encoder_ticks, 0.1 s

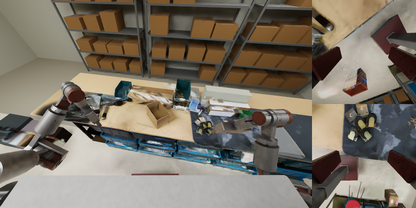R joints 114 -68 -82 -116 24 124 3, 392 -433 190, 29 -1 -96, -1 -100 1, 84. L joints -116 -71 119 -111 -36 121 2, 465 411 199, -1 -4 -100, -69 -72 3, 84. Torso joints 364. Base. Camera 63 0 830, 67 -1 -74, 0 -100 1
3341,1270,1111,729,2319,3454,2085,84,724,1244,3401,786,1633,3423,2076,84,364,0,0,2048

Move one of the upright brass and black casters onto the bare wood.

3341,1270,1111,729,2319,3454,2086,84,724,1244,3401,786,1633,3423,2076,84,364,10,2,2060
